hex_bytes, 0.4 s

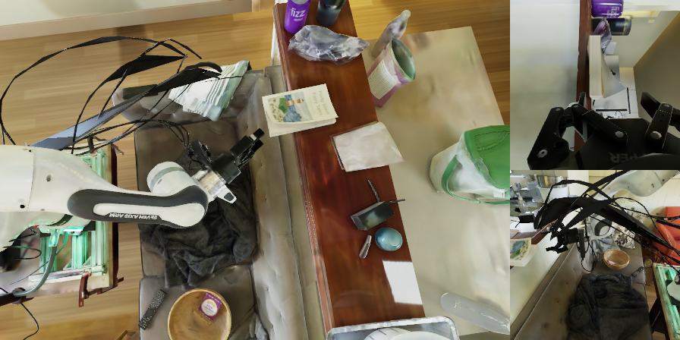R 20 687 245, 73 0 68, 0 -100 0, 88. Camera 1354, 0 98 21, 100 0 0

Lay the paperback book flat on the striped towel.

8027FA91A800800800000
